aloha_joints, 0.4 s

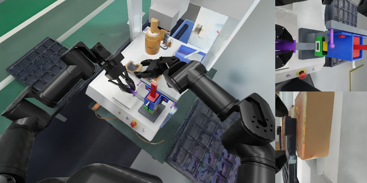R joints 99 -165 -88 -60 117 -20 -29, 597 106 69, 22 77 -60, -96 27 0, 65. L joints 132 142 140 -84 11 10 -93, 448 102 96, -30 -71 -64, -92 39 0, 16. Camera 160 -9 711, 42 12 -90, 26 -96 0
[2.311, 2.483, 2.436, -1.474, 0.193, 0.176, -1.623, 0.16, 1.735, -2.874, -1.542, -1.054, 2.036, -0.345, -0.501, 0.69]

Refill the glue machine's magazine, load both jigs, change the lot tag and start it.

[2.311, 2.483, 2.436, -1.474, 0.193, 0.176, -1.623, 0.00, 1.709, -2.809, -1.556, -1.193, 2.003, -0.395, -0.445, 0.53]
